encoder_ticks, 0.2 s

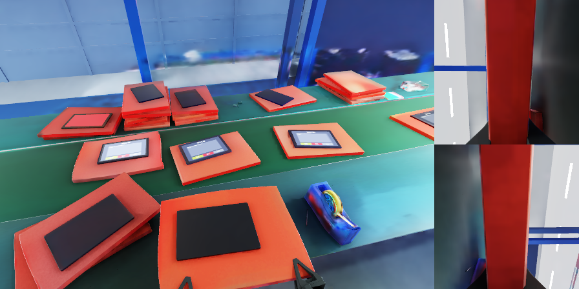R joints 20 -45 33 114 58 -24 -23, 426 -164 101, 96 30 2, -2 -1 100, 17. L joints -32 29 -27 -117 -75 32 -16, 379 141 102, 100 -6 0, 0 1 -100, 16. Torso joints -240. Base. Camera 154 57 750, 79 1 -62, 0 -100 -1
2278,1530,2421,3343,2705,1776,1792,17,1689,2377,1739,712,1199,2417,1863,16,-240,0,0,2048

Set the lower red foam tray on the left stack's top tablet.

2274,1532,2424,3342,2710,1779,1794,0,1689,2377,1739,712,1198,2417,1865,0,-240,0,0,2048
